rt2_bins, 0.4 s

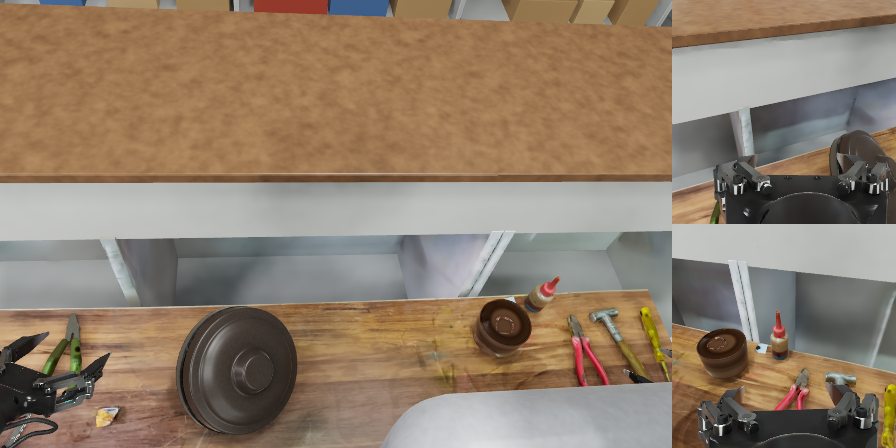R 296 -430 150, 75 34 -57, 40 -92 -2, 88. L 301 445 292, 75 -32 -58, -36 -93 5, 88. Camera -9 203 996, 57 -12 -81, -8 -99 10

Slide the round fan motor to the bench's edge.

0 128 128 128 128 128 128 0 139 116 113 81 158 107 0
